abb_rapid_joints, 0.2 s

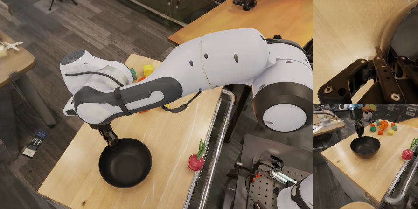R joints -6 39 14 -80 0 105 -55, 656 81 54, -23 13 -96, -84 48 26, 15. Camera 371 396 817, 22 -56 -80, -93 -36 0
MoveAbsJ [-6.4,38.5,13.6,-80.1,0.5,104.7,-54.9], vmax, fine, tool0;
g_MoveTo 15.4;

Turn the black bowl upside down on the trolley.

MoveAbsJ [-6.4,37.2,13.4,-82.8,0.4,107.1,-54.4], vmax, fine, tool0;
g_MoveTo 0.0;
